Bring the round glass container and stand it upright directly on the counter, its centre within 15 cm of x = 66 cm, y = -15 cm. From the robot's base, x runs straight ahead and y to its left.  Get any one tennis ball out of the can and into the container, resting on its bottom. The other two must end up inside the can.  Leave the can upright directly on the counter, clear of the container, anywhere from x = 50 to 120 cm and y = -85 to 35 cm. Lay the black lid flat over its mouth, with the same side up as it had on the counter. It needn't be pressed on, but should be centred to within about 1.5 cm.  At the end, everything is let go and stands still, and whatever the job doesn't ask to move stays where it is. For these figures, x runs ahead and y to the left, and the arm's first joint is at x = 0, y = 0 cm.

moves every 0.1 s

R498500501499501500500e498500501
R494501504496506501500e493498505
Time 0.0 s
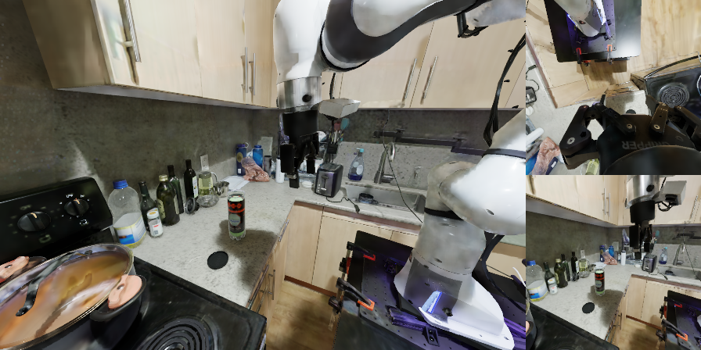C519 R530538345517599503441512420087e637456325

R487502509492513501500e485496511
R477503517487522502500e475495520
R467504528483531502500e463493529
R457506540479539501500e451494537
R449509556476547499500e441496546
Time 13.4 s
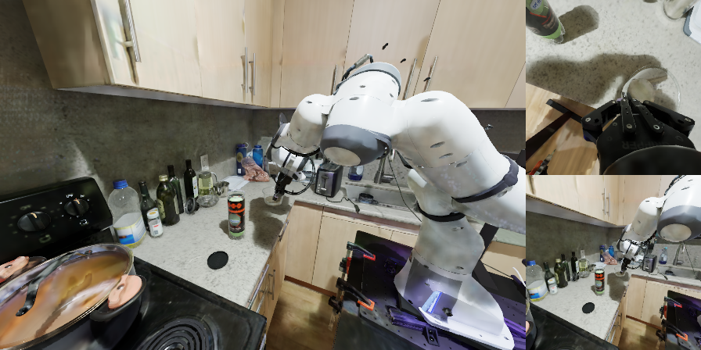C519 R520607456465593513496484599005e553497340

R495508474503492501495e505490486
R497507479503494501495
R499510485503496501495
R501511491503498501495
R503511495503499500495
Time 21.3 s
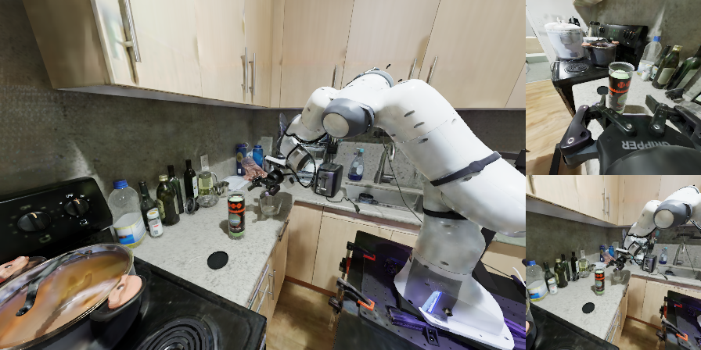C519 R492584421428533439434497575087e565490370

R499517498497500496500
R499510500498500497500
R499502501
R499497501
R500495501
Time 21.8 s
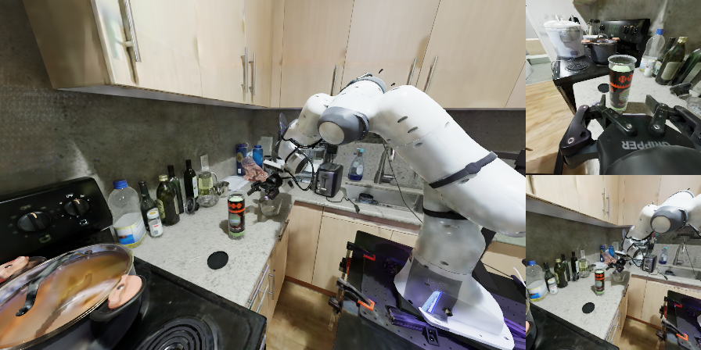C519 R492588421429534438434500575087e563493370

R501495501
R502496500
R502497500
R502497499
R501498498
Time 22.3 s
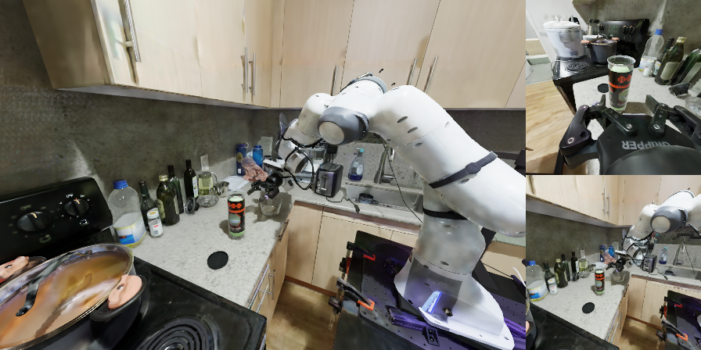C519 R492588421429534438434500575087e563493370

R501498498
R501498498
R502499498
R502500498
R502500498
R502501498
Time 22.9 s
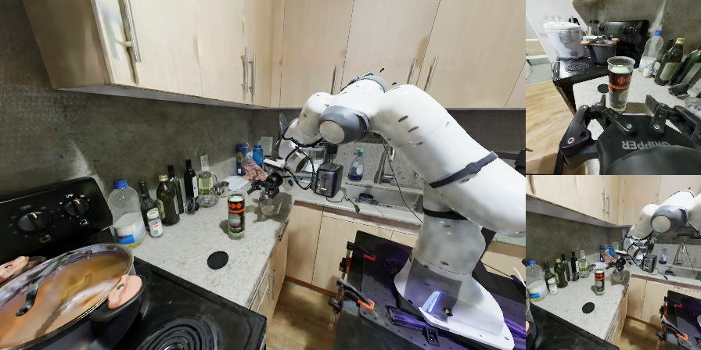C519 R492587421429534438434500576087e563493370

R501500498
R501500498
hold
hold
R500501498
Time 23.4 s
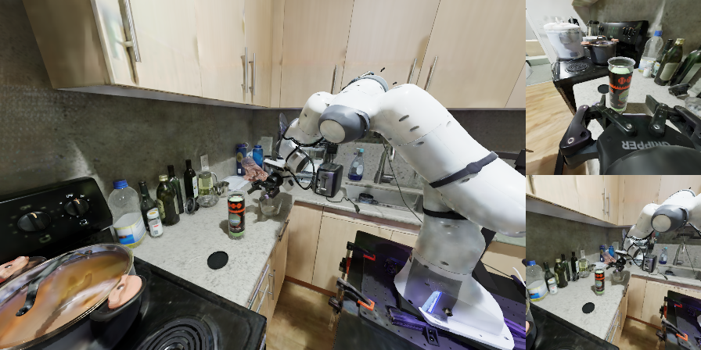C519 R492587421429533438435500576087e564492370

R500502499
hold
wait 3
R493506495
R486511489
R476517481
